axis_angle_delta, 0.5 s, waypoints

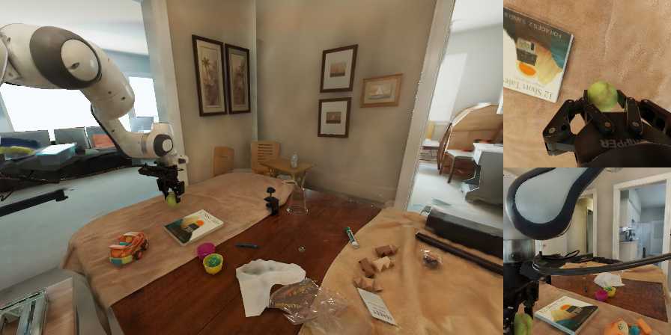R 507 412 71, 0 -1 -100, -42 91 -1, 63. Camera 232 -455 476, 63 72 -29, 75 -66 -1

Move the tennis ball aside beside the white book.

position: 12.3 -4.8 -0.2; rotation: 0.82 -0.19 0.54 0.5; gripper: 2.3
